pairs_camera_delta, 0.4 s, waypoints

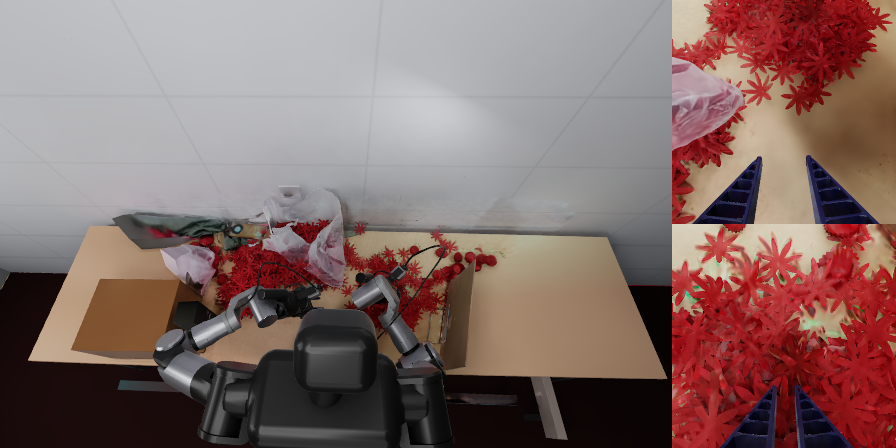R 227 264 1331, 42 9 90, 68 62 -38, 17. L -59 300 1251, 67 14 73, 35 81 -47, 39. Camera 1359, -2 -50 -87

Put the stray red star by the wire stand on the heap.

R: position x=-10 y=-13 z=-44 rotation rx=+4.2 ry=+3.5 rz=-2.3 grip=+24 | L: position x=+0 y=+0 z=+0 rotation rx=+0.0 ry=-0.1 rz=-0.1 grip=+1
